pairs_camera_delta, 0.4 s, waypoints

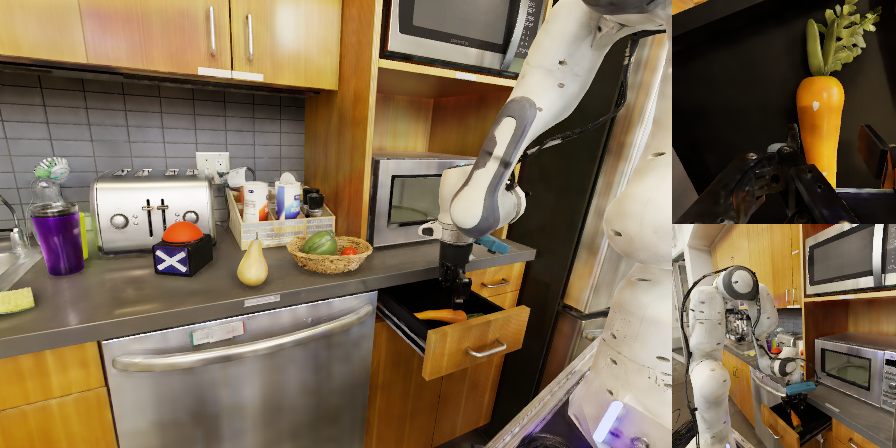R 296 197 830, 4 96 28, 7 28 -96, 49. Camera 500, 4 -96 -28

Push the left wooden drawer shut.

position x=+4 y=-18 z=-9 rotation rx=+0.1 ry=-0.8 rz=+0.5 grip=-1
